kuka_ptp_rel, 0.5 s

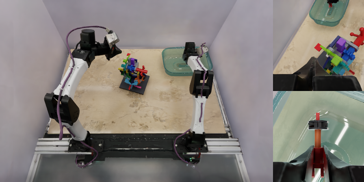R joints -3 145 121 -20 38 47, 623 -419 46, 52 -64 -57, -84 -49 -23, 20. L joints -11 99 98 -25 48 32, 448 103 318, 45 -84 -30, -89 -41 -19, 0. Camera -155 12 954, 48 0 -87, 0 -100 0

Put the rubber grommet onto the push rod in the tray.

R: PTP_REL {A1 0.08, A2 0.55, A3 -0.85, A4 1.56, A5 0.26, A6 -0.17}
R: GRIP(0.0)
